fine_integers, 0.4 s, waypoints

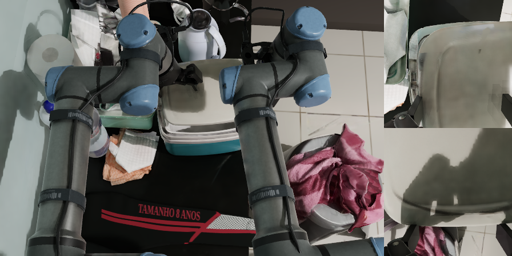R 688 -163 248, -3 20 -98, 99 13 0, 88. L 662 44 261, 3 -26 -97, 14 -96 26, 88. Camera 146 -20 1382, 35 2 -94, 6 -100 0
68809,-16271,24780,-19602,-22444,-2039,8760,66165,4362,26127,28709,2104,222,8760

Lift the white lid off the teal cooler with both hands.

67979,-15983,25584,-19539,-22479,-2082,8760,65343,4159,26912,28673,2078,277,8757
